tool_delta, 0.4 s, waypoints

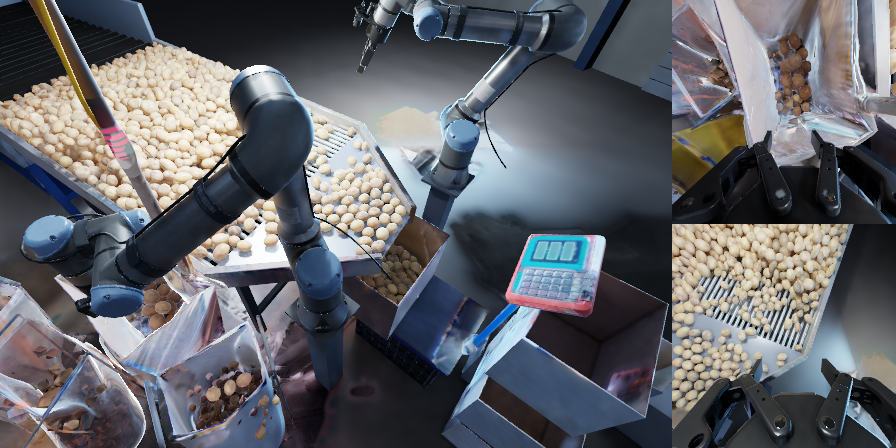R 89 534 1225, -37 91 16, 20 -9 98, 87. L -545 765 376, -4 100 3, 75 2 66, 62. Camera 1110, -1 76 65, 100 1 0

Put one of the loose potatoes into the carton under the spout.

R524274610522490412501 L500500500500500500499
